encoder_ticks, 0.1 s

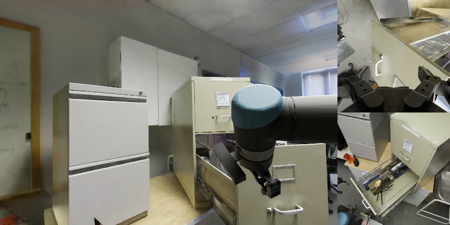R joints -153 -132 125 -84 -138 -36, 208 52 367, 35 -66 -67, 76 -22 61, 85. Camera -27 518 539, 80 -59 3, -59 -80 -2
311,546,3473,1092,477,1642,85

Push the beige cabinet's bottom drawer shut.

284,517,3491,1070,457,1639,85
